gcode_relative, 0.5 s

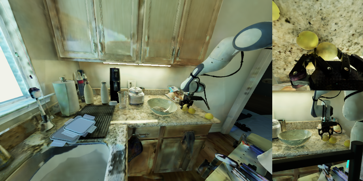R 531 -115 40, -1 0 -100, 35 94 0, 68. Camera 93 692 473, 86 -40 -33, -41 -91 5

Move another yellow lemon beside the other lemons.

G91 G1 X-0.7 Y-0.3 Z-12.6 A0.0 B0.0 C0.0 S27.9
